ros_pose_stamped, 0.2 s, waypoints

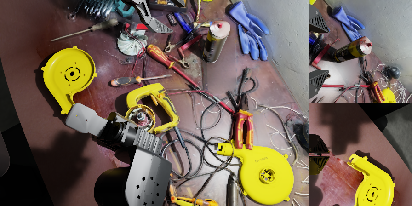R 216 -72 73, -30 43 -85, 79 61 3, 5. L 554 89 145, 57 -55 -61, -80 -54 -26, 76. Camera 275 -280 778, 15 27 -95, 87 -49 0
right_pose: {position: {x: 0.2164, y: -0.0722, z: 0.0732}, orientation: {x: -0.418, y: -0.866, z: -0.134, w: 0.240}}
right_gripper: {position: 0.0051}
left_pose: {position: {x: 0.5543, y: 0.0887, z: 0.1450}, orientation: {x: 0.767, y: -0.468, z: 0.429, w: 0.094}}
left_gripper: {position: 0.0755}

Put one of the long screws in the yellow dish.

right_pose: {position: {x: 0.2217, y: -0.0020, z: 0.0800}, orientation: {x: -0.454, y: -0.837, z: -0.163, w: 0.257}}
right_gripper: {position: 0.0000}
left_pose: {position: {x: 0.5598, y: 0.1128, z: 0.1358}, orientation: {x: 0.758, y: -0.557, z: 0.334, w: 0.056}}
left_gripper: {position: 0.0643}
